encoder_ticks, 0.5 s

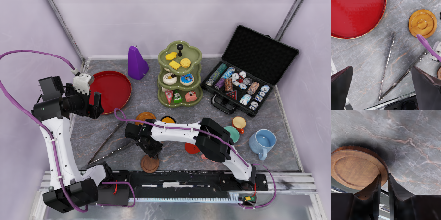R joints 71 126 99 -58 0 27, 112 90 31, 2 7 -100, 71 -70 -4, 11. L joints 20 61 75 -67 26 30, 241 329 271, 66 -24 -71, -34 -94 0, 86. Camera -163 5 954, 49 4 -87, 2 -100 -3
2861,3484,3171,1388,2047,2351,11,2271,2742,2907,1288,2348,2394,86

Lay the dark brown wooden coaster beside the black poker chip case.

2860,3465,3181,1375,2047,2355,3,2271,2742,2907,1288,2348,2394,87
